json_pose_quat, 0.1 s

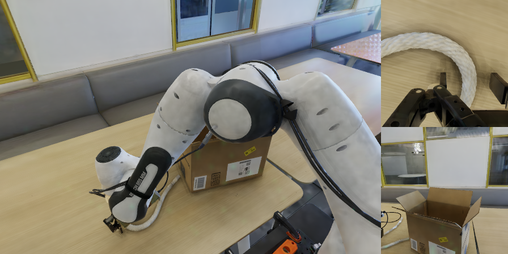R 507 356 14, 1 -1 -100, -29 96 -2, 56. Camera -30 429 790, 69 -44 -58, -53 -85 0
{"arm": {"position": [0.507, 0.356, 0.014], "rotation": [0.006, -0.148, 0.989, -0.008], "gripper": 0.056}}

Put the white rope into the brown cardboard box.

{"arm": {"gripper": 0.016}}
